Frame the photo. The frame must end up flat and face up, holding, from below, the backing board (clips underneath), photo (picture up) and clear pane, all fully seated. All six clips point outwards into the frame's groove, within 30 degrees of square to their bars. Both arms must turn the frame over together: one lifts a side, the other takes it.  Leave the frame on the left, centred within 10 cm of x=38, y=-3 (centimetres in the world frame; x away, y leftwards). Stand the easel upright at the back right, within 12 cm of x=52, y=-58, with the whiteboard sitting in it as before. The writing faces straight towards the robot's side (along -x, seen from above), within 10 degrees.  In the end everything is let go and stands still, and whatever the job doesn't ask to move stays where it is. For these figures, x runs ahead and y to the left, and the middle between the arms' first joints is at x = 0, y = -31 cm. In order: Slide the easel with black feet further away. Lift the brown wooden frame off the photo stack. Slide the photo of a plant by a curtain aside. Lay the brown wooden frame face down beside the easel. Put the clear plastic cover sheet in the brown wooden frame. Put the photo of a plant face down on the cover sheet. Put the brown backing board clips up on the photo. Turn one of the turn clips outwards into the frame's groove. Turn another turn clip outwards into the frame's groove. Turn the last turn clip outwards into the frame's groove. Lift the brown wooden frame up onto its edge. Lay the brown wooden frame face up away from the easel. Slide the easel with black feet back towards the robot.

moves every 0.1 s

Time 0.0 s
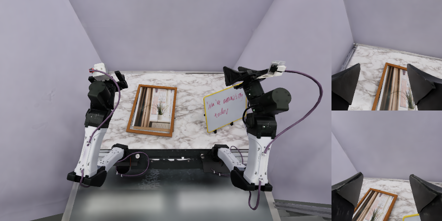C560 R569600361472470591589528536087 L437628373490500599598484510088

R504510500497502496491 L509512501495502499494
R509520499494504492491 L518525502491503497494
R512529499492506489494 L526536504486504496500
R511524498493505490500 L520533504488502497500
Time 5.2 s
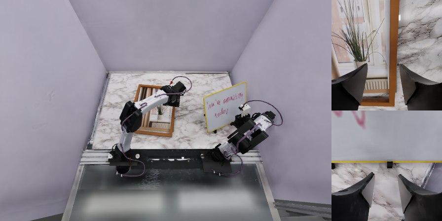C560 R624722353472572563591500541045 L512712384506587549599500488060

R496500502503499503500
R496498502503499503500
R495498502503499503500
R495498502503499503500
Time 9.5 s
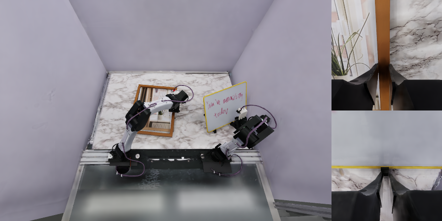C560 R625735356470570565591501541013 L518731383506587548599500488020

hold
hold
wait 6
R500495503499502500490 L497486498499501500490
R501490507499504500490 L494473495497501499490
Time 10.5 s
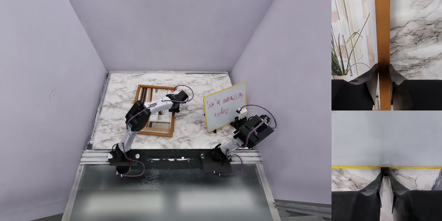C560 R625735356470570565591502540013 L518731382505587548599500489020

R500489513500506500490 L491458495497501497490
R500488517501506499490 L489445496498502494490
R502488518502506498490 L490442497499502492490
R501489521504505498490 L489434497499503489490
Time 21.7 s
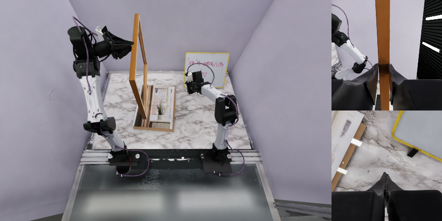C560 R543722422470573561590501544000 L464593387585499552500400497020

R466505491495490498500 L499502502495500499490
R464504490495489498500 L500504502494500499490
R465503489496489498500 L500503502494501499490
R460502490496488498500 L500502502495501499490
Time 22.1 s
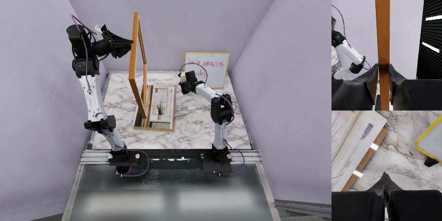C560 R532722421465575556585500552000 L464592387585498552500400497020

R466502490496490499500 L500504502495501499490
R464503489496489499500 L500505502495501499490
R465504489495489498500 L500503501496501499490
R459504490496488498500 L500501501497501499490
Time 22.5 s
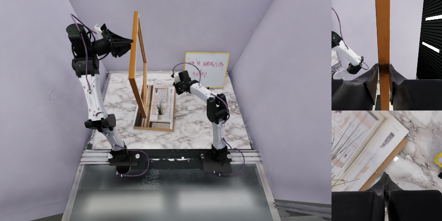C560 R520722420460575552580500560000 L464591387585498552500400497020

R467504490496490498500 L500502501496501499490
R465505489497490499500 L500503501496501499490
R465505492497490499500 L500505501495501499490
R461504497499490500500 L500506501495501499490
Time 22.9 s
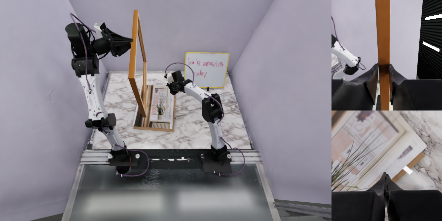C560 R508723419456575549574500567000 L464590387585498552500400496020

R464504496499490500500 L500506501495501499490
R477515492498493499500 L501506501495501499490
R491521493497496499500 L500506501495501499490
R500523496497498499500 L500505501496501500490
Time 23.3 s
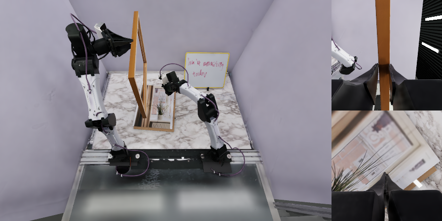C560 R500725419453575546570500572000 L464591387585499552500400498020

R502525497497498499500 L500504501
R502526496497498499500 L500503501
R502525496497498499500
R503520496 L501499498
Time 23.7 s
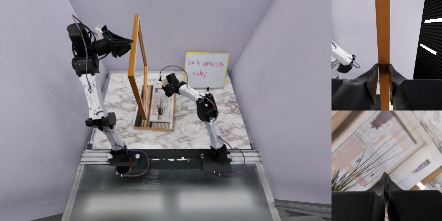C560 R500730418453576545569500572000 L464593388585500552499400502020

R502518497 L501498497
R502517498 L501498498
R502515498 L501498498
R503517497 L501498498
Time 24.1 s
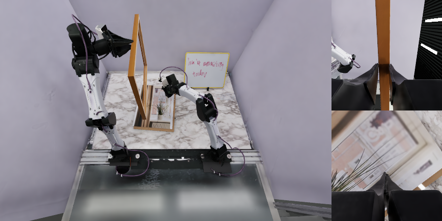C560 R500731418453576545569500572000 L464592388585500552499400501020

R503518495497499499500 L501498498
R503518495497499499500
R503516496497499499500
R503513496
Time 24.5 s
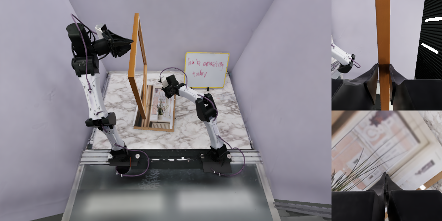C560 R500733418453576545569500572000 L464592387586500552500400500020

R503512496
R503511496
R503511496
R503510496
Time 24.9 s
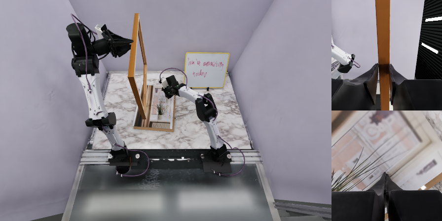C560 R500735417453576544569501572000 L464592387586500552500400500020

R502507497
R501503498
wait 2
R500503499
R500505499
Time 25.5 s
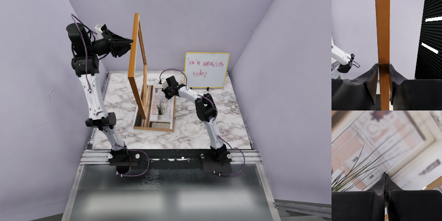C560 R500736417453577543568501573000 L464592387586500552500400500020

R500504500
R501504499
R501504499
R501504499
R501504499
R501504499
R501504499
R501504499
R501504499
R501504499
R500503499
R500503498
R500503499
R501503499
R500503499
R499504498
R494504496
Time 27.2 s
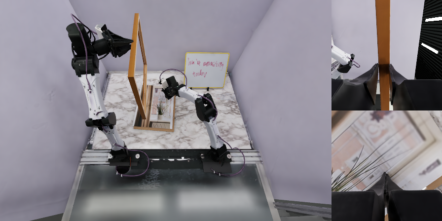C560 R500736417452576543568501573000 L464592387586500552500400500020

R490503494499501499500
R486503492
R480503489
R474503486
R470504483
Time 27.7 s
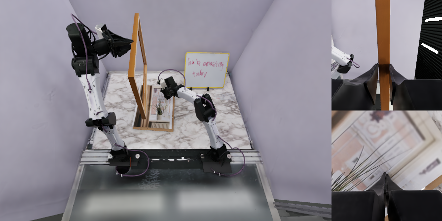C560 R497736417453576545569499573000 L464592387586500552500400500020

R469504481497501500500
R470504479496501500500
R471504478496502500500
R472504478495502499500
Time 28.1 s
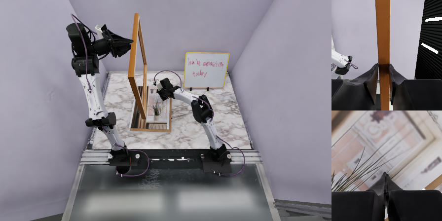C560 R490736415453575546569498573000 L464592387586500552500400500020

R472504477495501499500
R472504476495501499500
R474504475494501499500
R475504475494501498500
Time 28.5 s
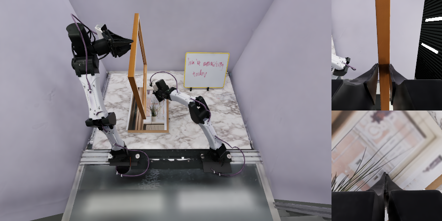C560 R483736412452574547568499573000 L464592387586500552500400500020

R475504475494501498500
R476504474494501498500
R476504473494501498500
R476505473494501498500
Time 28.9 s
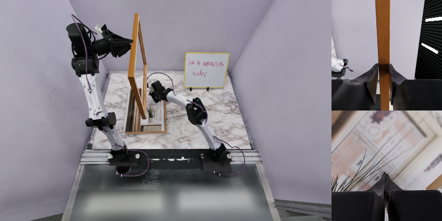C560 R476736409452574547568499573000 L464592387586500552500400500020

R476505473494501497500
R476504473494501497500
R478504474495501498500
R480503475495500498500
